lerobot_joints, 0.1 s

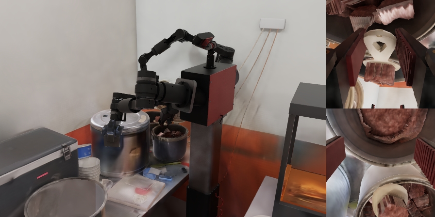R joints 18 69 116 52 -25 60 59, 532 -230 304, -5 -12 -99, -56 -82 13, 71. L joints 12 93 3 -102 -25 79 71, 312 -120 249, 49 -44 -75, 54 83 -14, 31. Camera -763 1386 1045, 55 -76 -34, -81 -59 0
{"right_j1.pos": 17.7, "right_j2.pos": 69.0, "right_j3.pos": 116.4, "right_j4.pos": 52.1, "right_j5.pos": -24.7, "right_j6.pos": 60.3, "right_j7.pos": 58.8, "right_grip.pos": 83, "left_j1.pos": 12.0, "left_j2.pos": 92.9, "left_j3.pos": 2.8, "left_j4.pos": -102.4, "left_j5.pos": -25.1, "left_j6.pos": 79.4, "left_j7.pos": 70.6, "left_grip.pos": 36}

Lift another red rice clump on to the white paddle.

{"right_j1.pos": 17.8, "right_j2.pos": 68.5, "right_j3.pos": 116.3, "right_j4.pos": 52.4, "right_j5.pos": -24.6, "right_j6.pos": 59.7, "right_j7.pos": 58.9, "right_grip.pos": 84, "left_j1.pos": 12.2, "left_j2.pos": 93.2, "left_j3.pos": 2.0, "left_j4.pos": -103.9, "left_j5.pos": -26.6, "left_j6.pos": 80.8, "left_j7.pos": 70.4, "left_grip.pos": 0}
